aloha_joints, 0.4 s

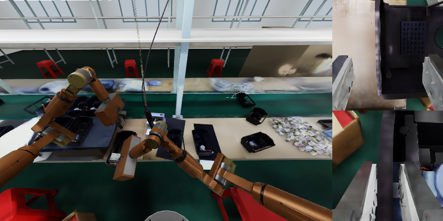R joints 159 -114 -119 -82 33 90 -22, 398 230 223, 4 66 -75, 100 0 6, 9. L joints 9 67 -55 -102 -79 116 9, 577 243 294, -9 -21 -97, -100 0 9, 33. Base. Camera 208 -1 741, 73 0 -69, 0 -100 0
[0.156, 1.173, -0.962, -1.780, -1.386, 2.030, 0.164, 0.40, 2.782, -1.990, -2.069, -1.434, 0.570, 1.565, -0.382, 0.11, 0.000, 0.000, 0.000]

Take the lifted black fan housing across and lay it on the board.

[0.187, 1.173, -0.948, -1.785, -1.350, 2.007, 0.183, 0.40, 2.782, -1.990, -2.069, -1.434, 0.570, 1.564, -0.383, 0.00, 0.000, 0.000, -0.001]
